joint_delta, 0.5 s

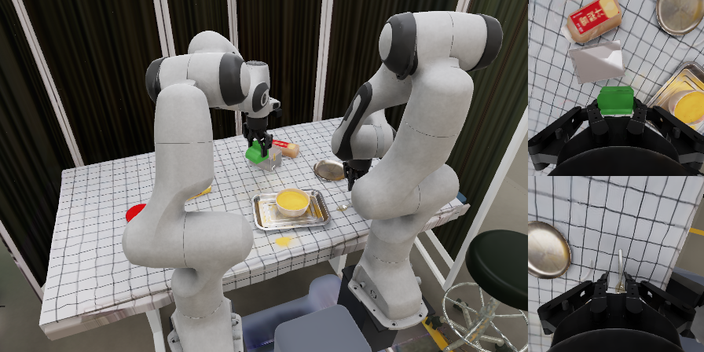R joints -2 -5 -16 -168 -6 163 21, 324 -342 60, 1 -1 -100, -98 -21 -1, 28. L joints -16 29 -14 -103 9 131 -16, 570 -64 123, 0 0 -100, -90 -44 0, 58. Camera -533 262 889, 75 -24 -61, -30 -95 0

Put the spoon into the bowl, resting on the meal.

R490602535500630597392501 L500500500500500500500460
